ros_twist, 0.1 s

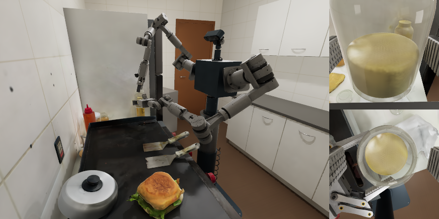R 447 -197 391, 24 -9 -97, -38 -93 -1, 78. L 444 -187 316, 10 -98 -18, -99 -10 1, 78. Camera 660 927 657, -32 -88 -34, -94 34 0

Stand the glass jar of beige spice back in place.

right_twist: {linear: {x: 0.000, y: 0.000, z: 0.000}, angular: {x: 0.03, y: 0.06, z: -0.02}}
right_gripper: {position: 0.074}
left_twist: {linear: {x: 0.000, y: 0.000, z: 0.000}, angular: {x: 0.00, y: 0.00, z: 0.00}}
left_gripper: {position: 0.071}
